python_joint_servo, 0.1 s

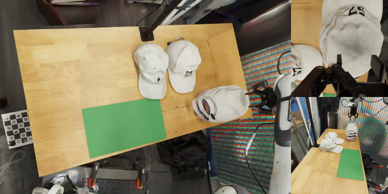R joints -31 36 -7 -68 4 105 -152, 602 -431 267, 2 -4 -100, -91 -42 0, 50. Camera 383 292 886, 19 -35 -92, 15 -91 38
arm.servo_j([-0.533, 0.623, -0.128, -1.181, 0.067, 1.832, -2.661])
arm.gripper.move(0.050)

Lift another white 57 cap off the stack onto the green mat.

arm.servo_j([-0.528, 0.643, -0.126, -1.247, 0.069, 1.914, -2.644])
